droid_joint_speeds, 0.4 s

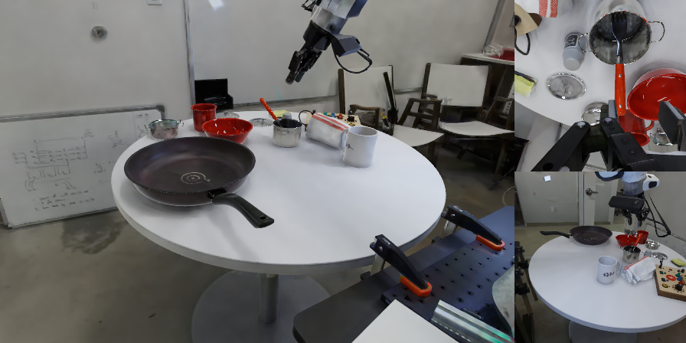R joints -1 31 -12 -102 44 148 -70, 732 -119 209, 42 20 -89, -42 91 0, 45. Camera -36 470 399, 76 -46 -46, -51 -86 2

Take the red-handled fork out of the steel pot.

[-0.04, 0.08, 0.04, 0.11, 0.02, -0.01, -0.05, 0.49]
